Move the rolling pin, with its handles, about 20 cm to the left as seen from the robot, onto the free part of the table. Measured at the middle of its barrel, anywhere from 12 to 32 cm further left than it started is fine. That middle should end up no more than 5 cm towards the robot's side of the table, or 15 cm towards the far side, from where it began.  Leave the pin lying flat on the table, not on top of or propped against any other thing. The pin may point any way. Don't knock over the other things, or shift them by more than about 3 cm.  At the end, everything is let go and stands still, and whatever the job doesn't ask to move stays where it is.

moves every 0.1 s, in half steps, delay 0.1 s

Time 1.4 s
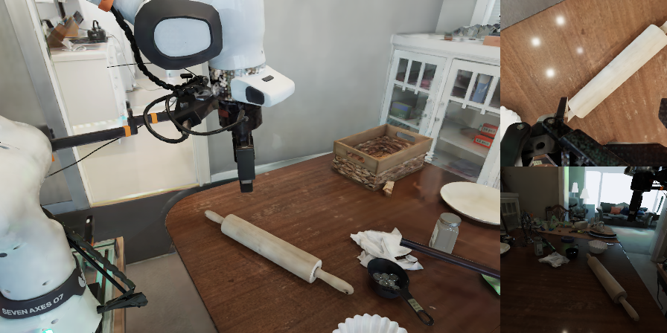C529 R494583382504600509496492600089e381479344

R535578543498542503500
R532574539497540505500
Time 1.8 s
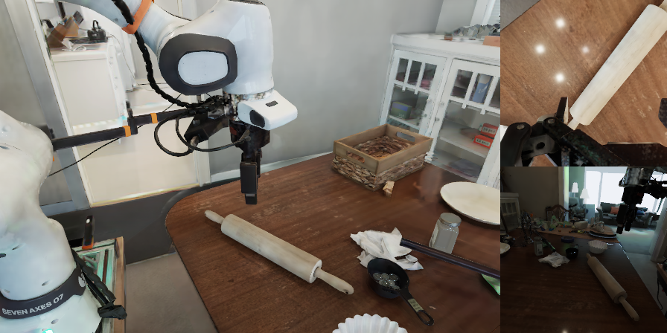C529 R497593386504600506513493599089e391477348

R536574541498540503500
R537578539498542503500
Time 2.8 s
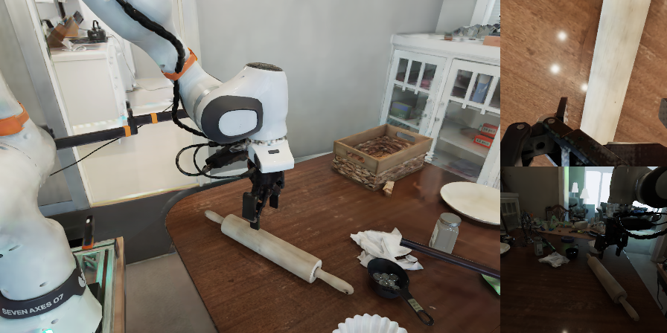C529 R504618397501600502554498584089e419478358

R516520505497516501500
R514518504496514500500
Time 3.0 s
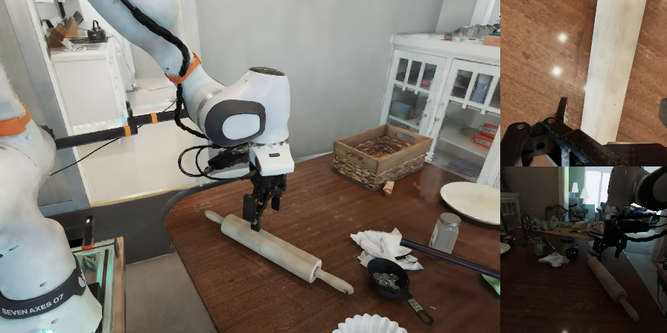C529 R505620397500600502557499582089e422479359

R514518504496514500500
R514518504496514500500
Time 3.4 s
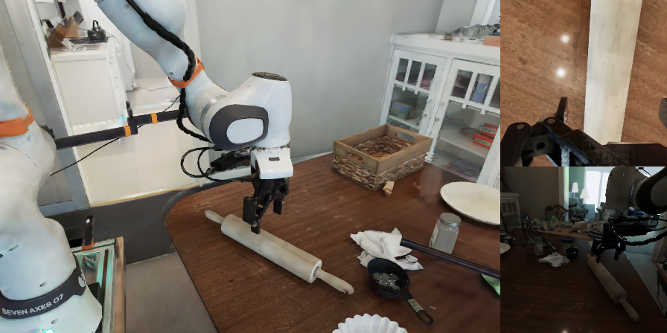C529 R506623398500600501563500578089e425480360

R511506502
R509502501
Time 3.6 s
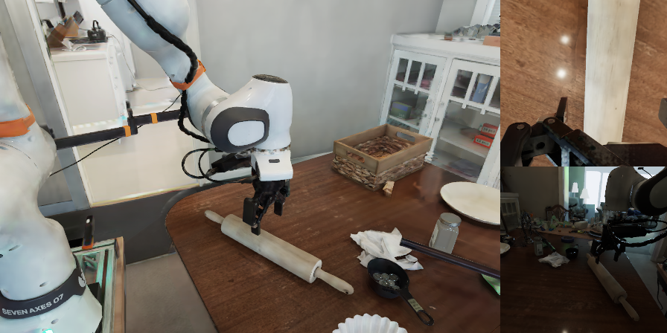C529 R506624398499600501563500577089e426480360

R509500501
R509498501
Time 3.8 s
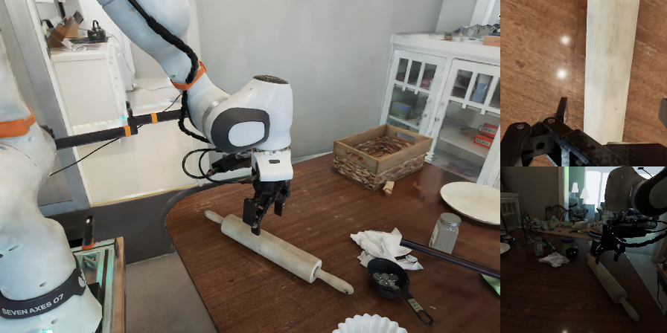C529 R506624398500600501564500577089e426480360

R507500500
R506500499
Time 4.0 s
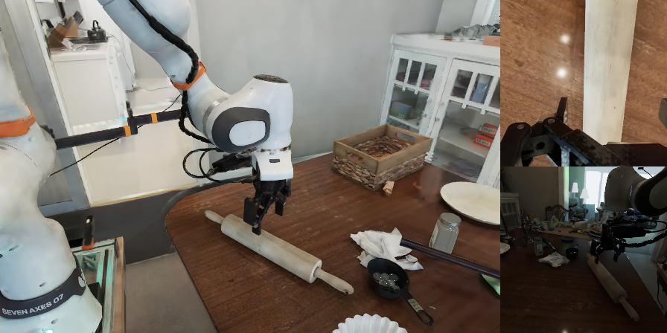C529 R506624398500600500564500577089e426480360

hold
hold
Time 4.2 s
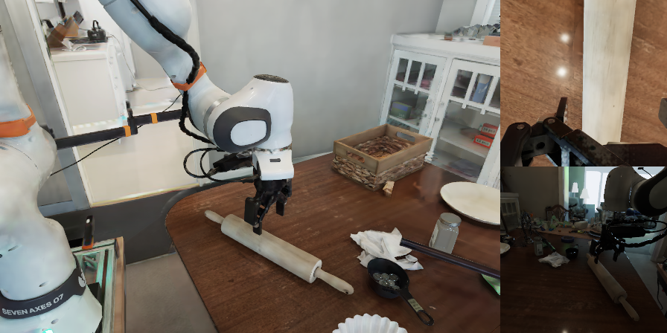C529 R507624398500600500564500577089e427480360

hold
hold
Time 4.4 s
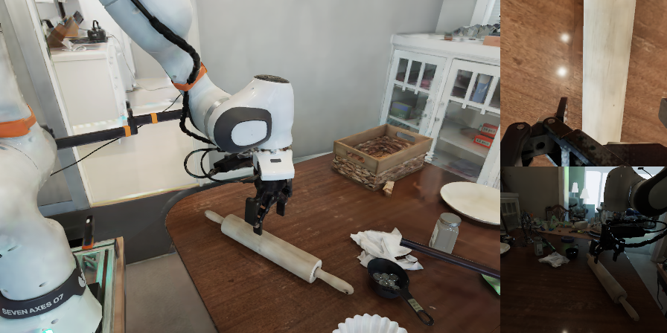C529 R507624398500600500564500577089e427480360

hold
R497530501
R497560498
R496562500
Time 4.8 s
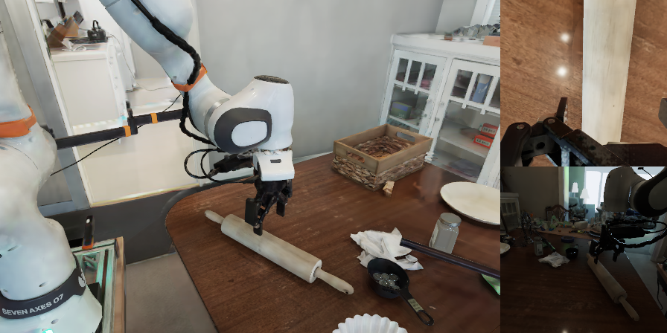C529 R507625398500600500564500577089e428481360

R495580497
R498588496
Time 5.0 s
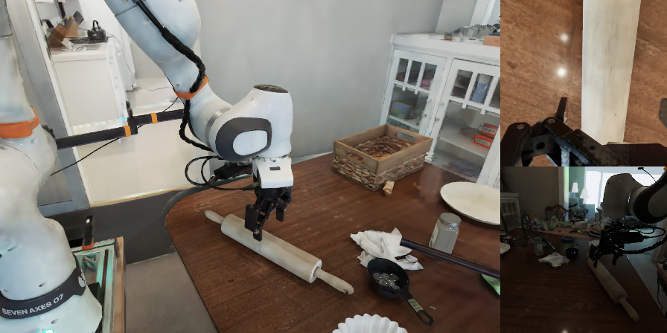C529 R507630399500600500564500577089e432482361

R499572494
R500564496
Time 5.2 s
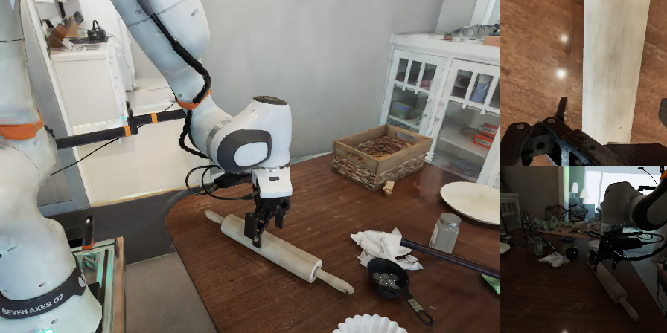C529 R506636398500600500564500577089e437484362

R501554498
R504536500
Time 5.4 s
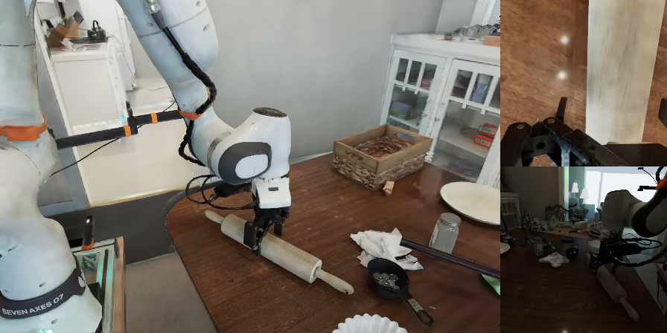C529 R506642398500600500564500577089e442487362

R504524500
R504512500
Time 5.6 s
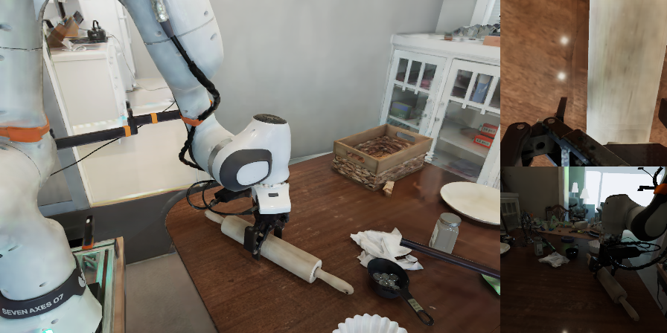C529 R506644398499600500564500577089e444488363

R504504500
hold
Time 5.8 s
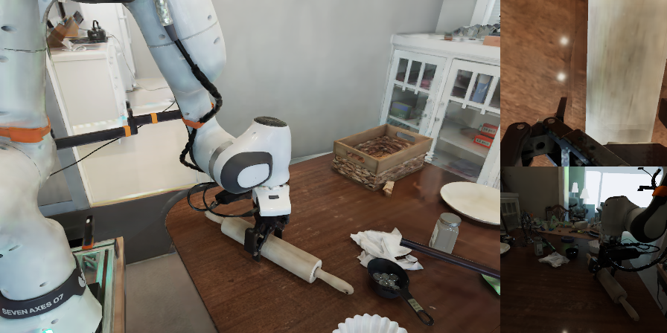C529 R506645398499600500564500577089e444489363

hold
hold
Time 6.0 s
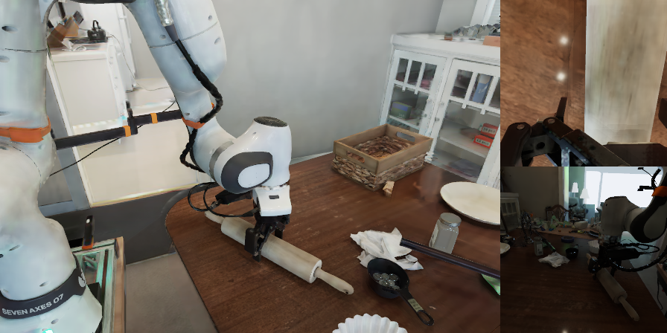C529 R507645398500600500564500577089e444489364

hold
R499500497498500499460
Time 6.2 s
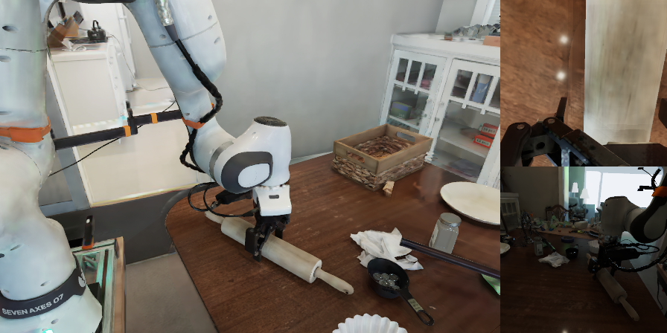C529 R507645398500600500564500577089e444489364

R499500497500500500460
R499500497500500500460
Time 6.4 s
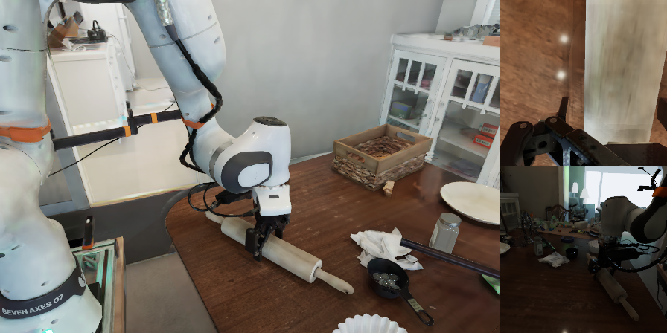C529 R507645398500600500564500577081e444489364

R498500499500500500460
R498500499500500500460
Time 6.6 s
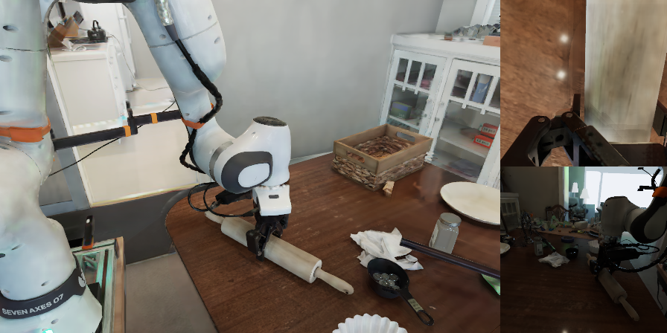C529 R507645398500600500564500577058e444489364

R498500499500500500460
R498500499500500500460
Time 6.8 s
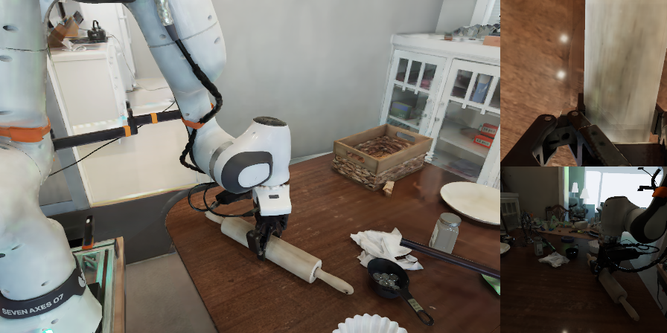C529 R507645398500600500564500577058e444489364

R498500499500500500460
hold
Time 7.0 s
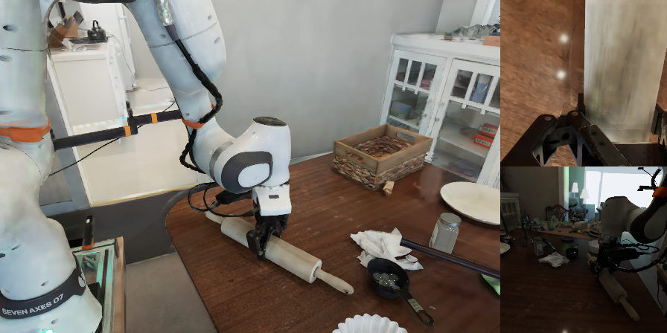C529 R507645398500600500564500577058e444488364

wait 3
R497474501
R496450502
R493404515
R488362528
R487372525
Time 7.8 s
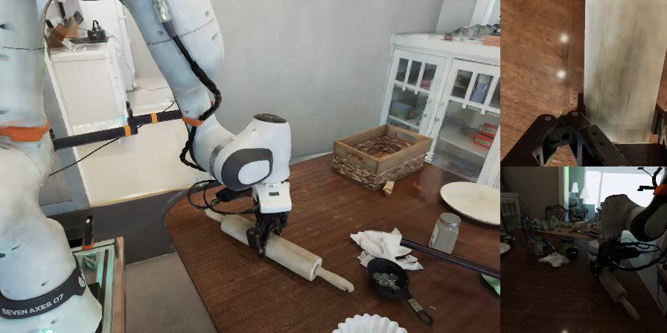C529 R507642399500600499565500576058e442487364

R489398517
R488436504
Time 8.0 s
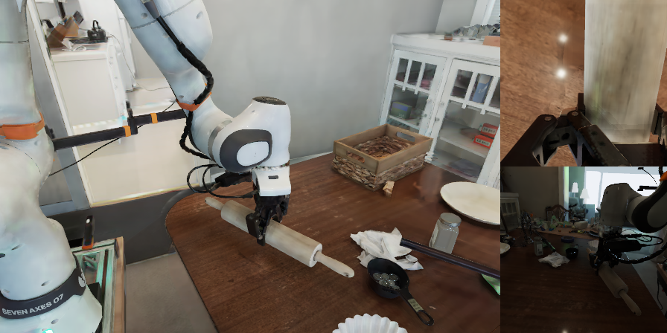C529 R507633401501600499565500576058e436484363

R488466497
R488478497
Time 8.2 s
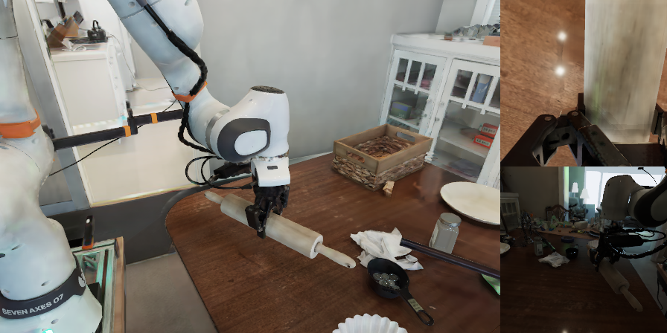C529 R507630402502600499565500576058e432482362

R490478501
R494476501
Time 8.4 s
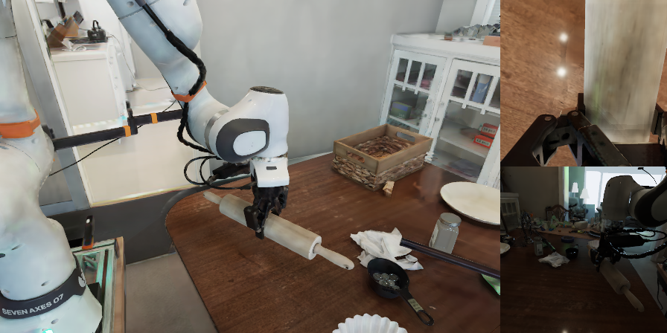C529 R506630401501600499565500576058e432482362

R499478502
R500484500
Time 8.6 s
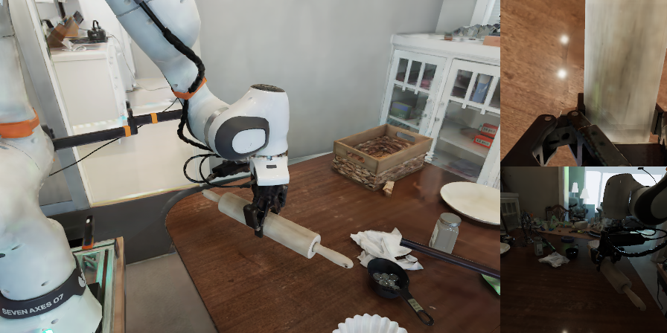C529 R505629402500600499565500576058e431482362

R501494498
hold
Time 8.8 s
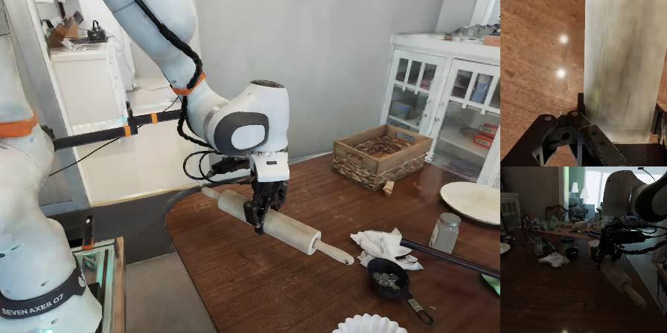C529 R506627402501600500564500577058e429481361

R499506497
R500506500
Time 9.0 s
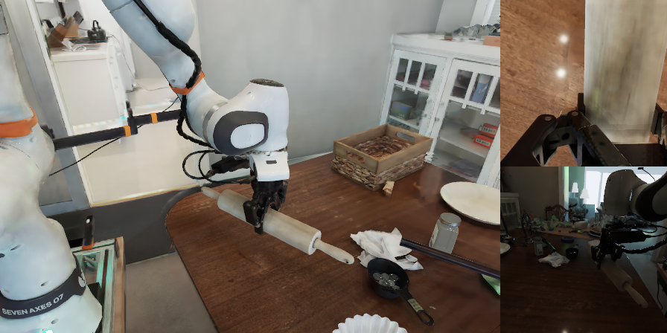C529 R505627401500600499564500577058e429481361

R502504501
R502504504
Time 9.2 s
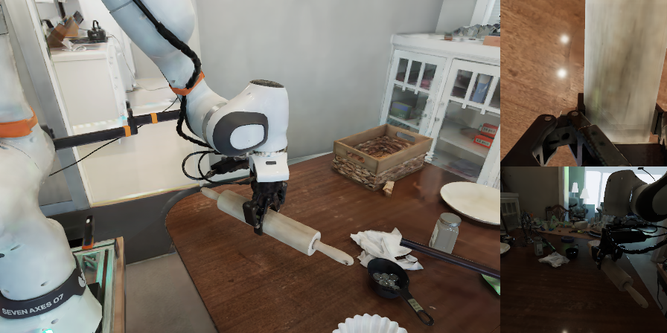C529 R505627401500600499564500577058e429481361

R502502504
R502498532500490500490
R501496559500480500490
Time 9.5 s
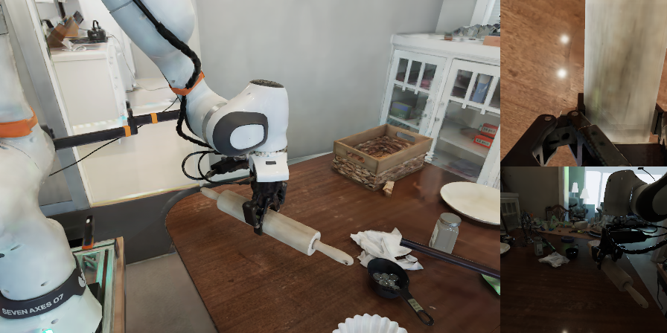C529 R505627401500600499564500577058e429481361

R501492585500472500490
R502490603500468500490
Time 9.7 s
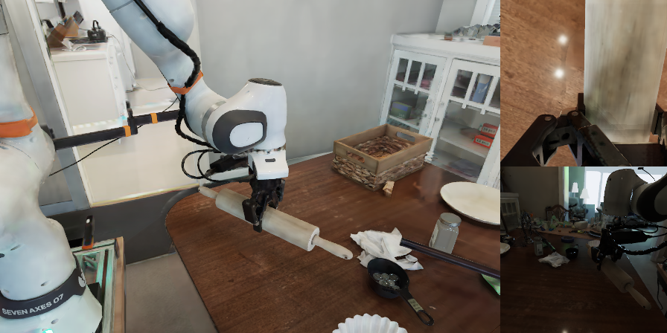C529 R504626405501600500560500580058e429481362

R505492599499470502490
R506496597497470501490
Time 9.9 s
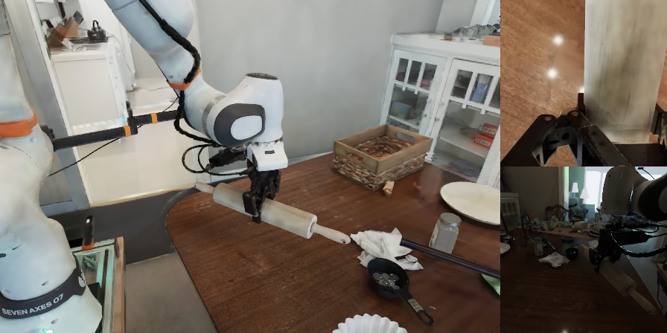C529 R503624414501600501552499585058e429482364

R508502597497470501490
R510506591497470501490
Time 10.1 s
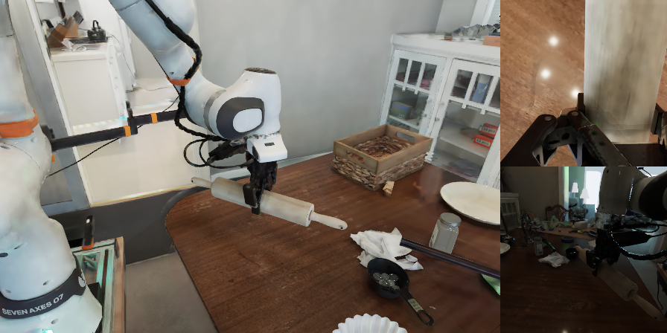C529 R503623421501600501546498589058e430482365

R510514593494470501490
R510524593494468501490
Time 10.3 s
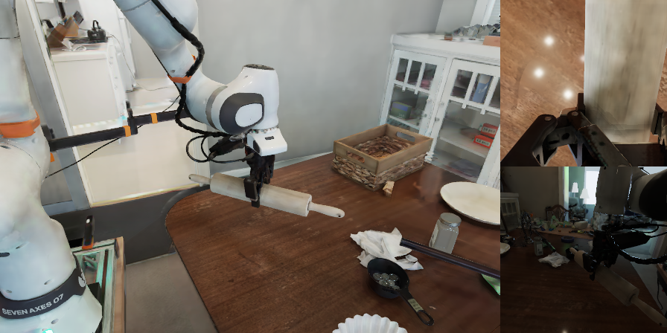C529 R502623427501600502541498591058e431483367

R513528590496470500490
R511548585496470500490
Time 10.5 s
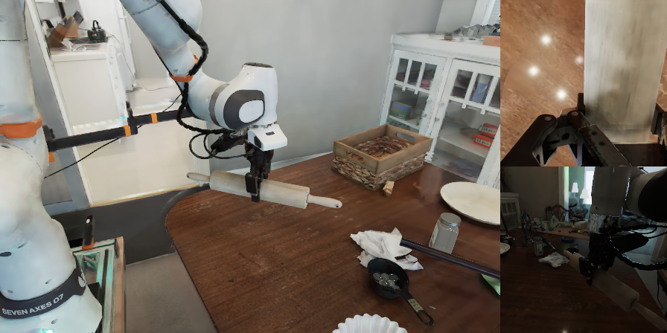C529 R502624435500600501533499595058e434485369

R512564576496472500490
R513572569496474500490
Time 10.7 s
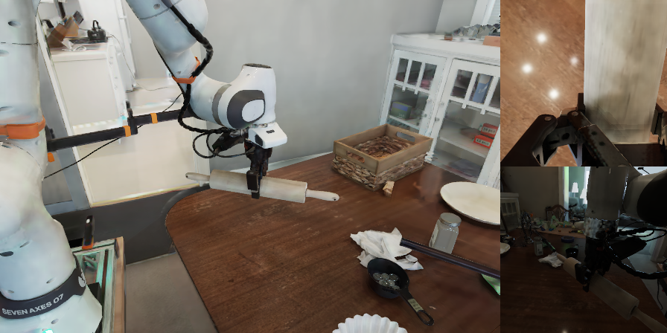C529 R501627440500600501526499597058e438487372

R516576554497480501490
R518574539498488499490
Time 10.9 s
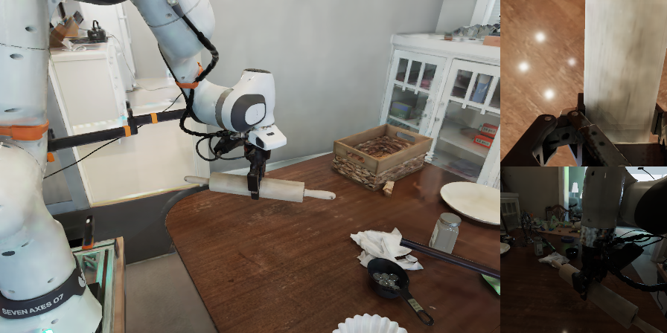C529 R501630443499600500522500598058e441489374

R520566529499494497490
R520558522499496494490
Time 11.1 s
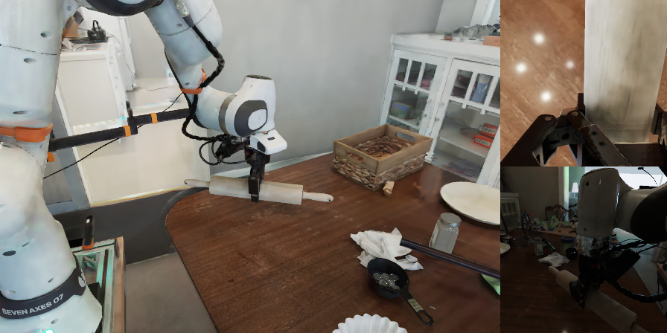C529 R501634446498600500520500598058e444492376

R520546517499496494490
R517538515499498494490
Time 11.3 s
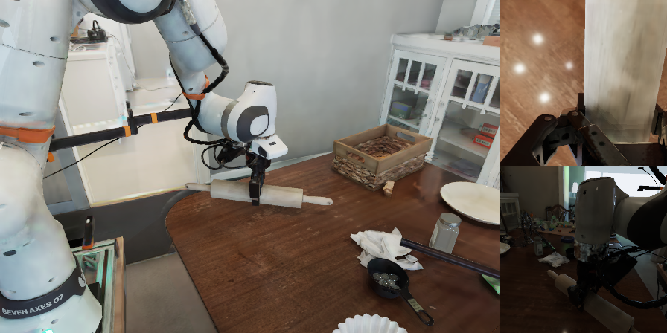C529 R501638447497600500519500598058e446494377

R515534514499498494490
R514534511500500493490
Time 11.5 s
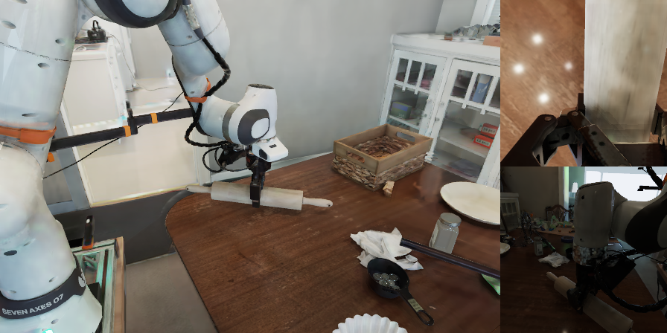C529 R501640447497600500518500598058e447495378

R514534511498500492490
R514536508497500493490
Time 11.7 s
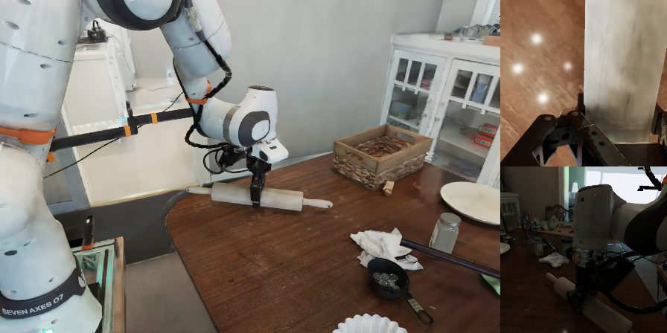C529 R502641447498600501518500598058e448496379

R513532510497500493490
R513526510499502494490
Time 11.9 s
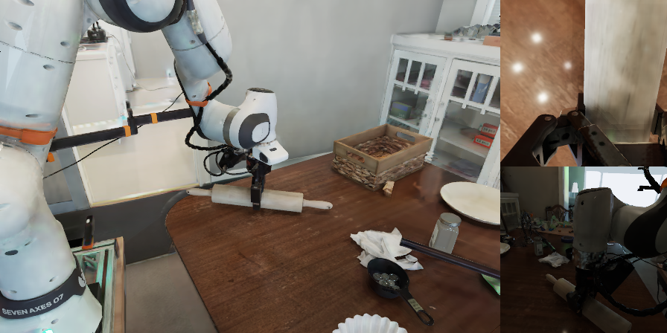C529 R502642447497600500517500599058e449497379

R513522510500502493490
R512518507500502493490
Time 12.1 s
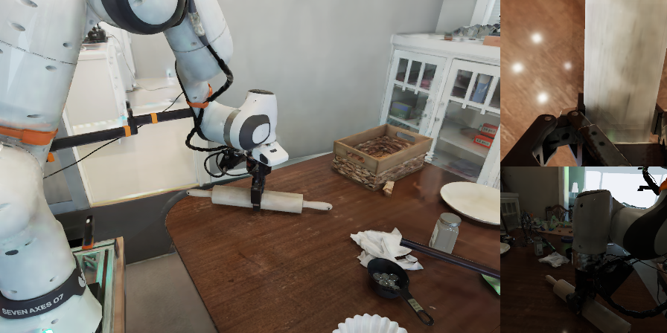C529 R502643448497600500517500599058e449497380

R512516507499502494490
R510516506499502494490
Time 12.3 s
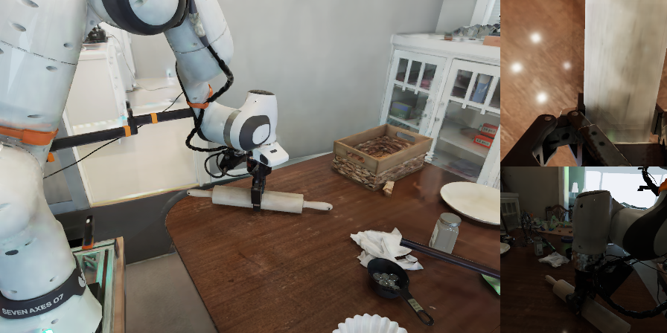C529 R502643448498600500517500599058e449498380

R507514507
R506512506
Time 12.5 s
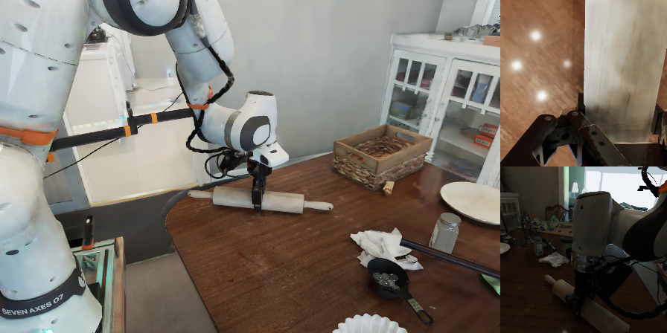C529 R503644448499600500517500599058e449498381

R502506504
R502504501
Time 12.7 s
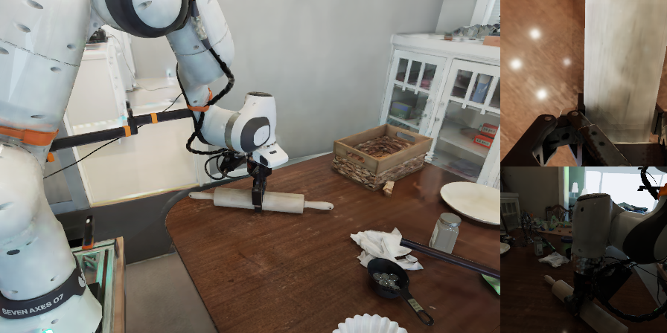C529 R503645449500600500518500598058e450499381

hold
R499504497
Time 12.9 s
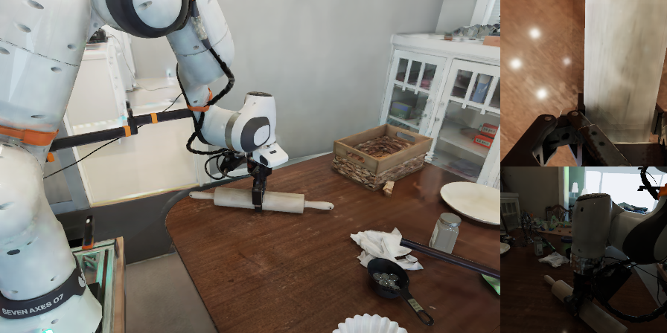C529 R503645449500600500518500598058e450499381

R499504497
R499502497500500500531
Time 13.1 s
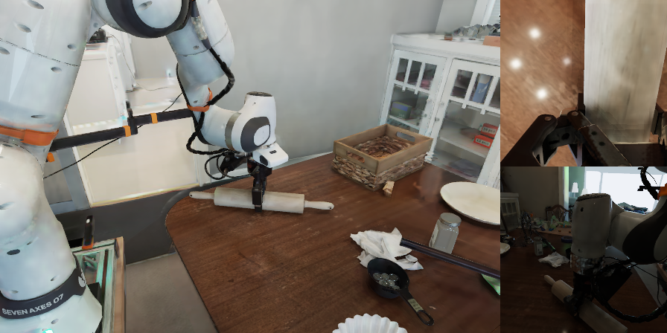C529 R503645449500600500518500598058e450499381

R499502497500500500531
R499490497500500500531
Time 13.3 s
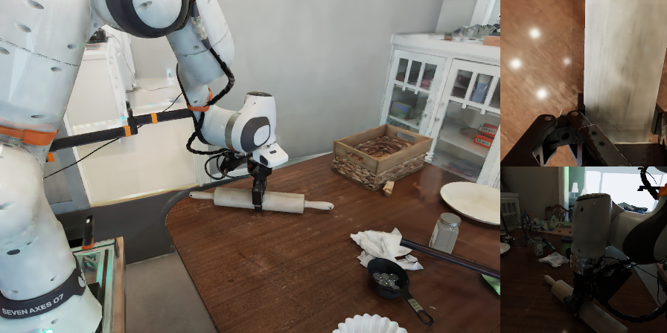C529 R504645449501600500518500598066e450499381

R498480496499500502523
R495448497499500502514
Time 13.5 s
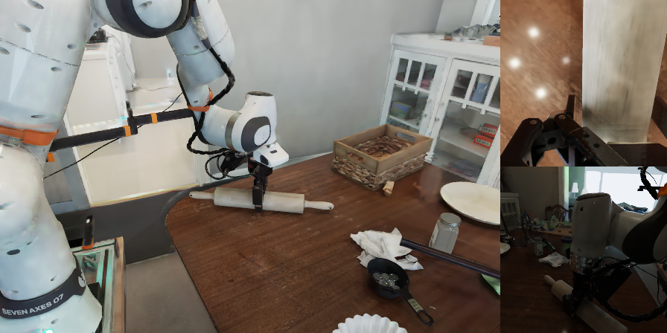C529 R504644449501600501518499598085e450499381

R491418495
R486384489
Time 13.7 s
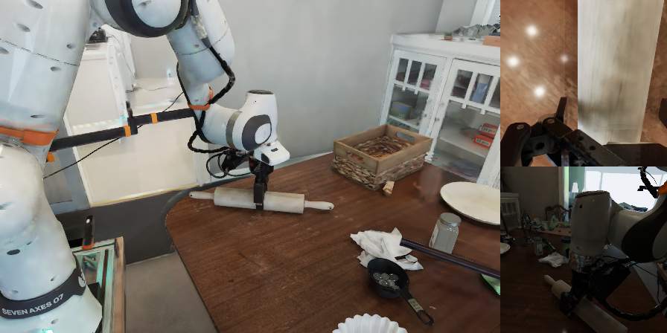C529 R506641450502600501518498598089e448497381

R480362487497500505500
R476366483496498507500
